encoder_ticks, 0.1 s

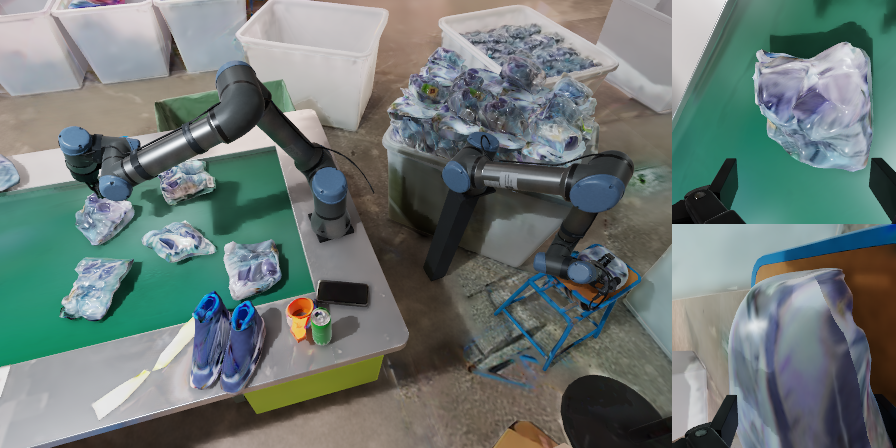R joints -241 -156 -109 21 141 31, -471 -653 -155, 14 -81 -57, -10 57 -82, 87. L joints -3 -122 -77 -51 67 136, 284 1062 210, 41 29 -86, -71 -50 -50, 87. Camera -853 612 1112, 59 -23 -77, -36 -93 0
-692,273,805,2284,3647,2397,87,2008,662,1169,1466,2807,3600,87

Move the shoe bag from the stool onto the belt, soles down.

-673,265,815,2303,3638,2424,88,2008,662,1169,1466,2807,3600,88
